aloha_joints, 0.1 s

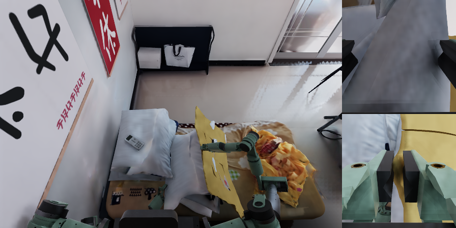R joints 134 -57 -85 -110 66 108 54, 492 -275 573, 42 46 -78, -1 -86 -51, 8. L joints 74 102 151 53 98 -39 -58, 361 -40 209, 82 -55 -17, 36 26 90, 72. Camera -109 -61 1609, 65 0 -76, 0 -100 0
[1.283, 1.787, 2.628, 0.921, 1.712, -0.687, -1.007, 0.96, 2.346, -0.988, -1.483, -1.929, 1.160, 1.883, 0.936, 0.11]

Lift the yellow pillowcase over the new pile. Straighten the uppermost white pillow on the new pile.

[1.287, 1.789, 2.620, 0.920, 1.723, -0.684, -1.009, 1.00, 2.346, -0.988, -1.483, -1.929, 1.160, 1.883, 0.935, 0.00]
